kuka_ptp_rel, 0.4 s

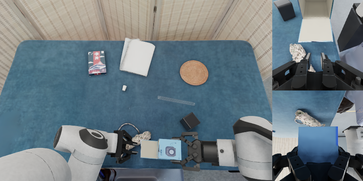R joints 32 -5 -53 -165 63 110 -25, 278 -143 146, 2 92 -39, -100 3 1, 69. L joints -39 1 15 -163 -95 139 111, 282 14 77, -2 -71 -71, -100 3 0, 22. Camera 230 -7 857, 38 3 -92, 5 -100 -1

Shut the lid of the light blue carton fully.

R: PTP_REL {A1 1.48, A2 15.11, A3 1.42, A4 3.13, A5 8.97, A6 -7.51, A7 -10.08}
L: PTP_REL {A1 -0.89, A2 1.01, A3 -1.28, A4 0.90, A5 -2.43, A6 0.39, A7 0.30}
L: GRIP(22.4)
